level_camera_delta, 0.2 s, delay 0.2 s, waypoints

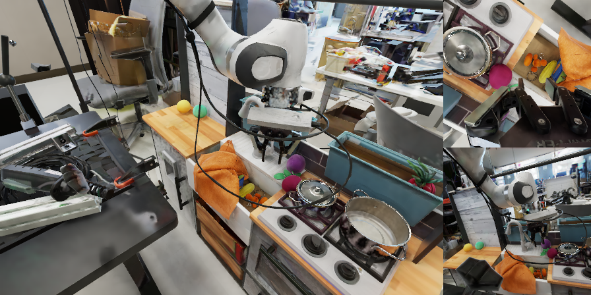R 146 408 489, 2 100 -9, -96 4 29, 42. Camera 633, 0 60 80, 100 -1 0

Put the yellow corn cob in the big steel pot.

R472504517522539500499
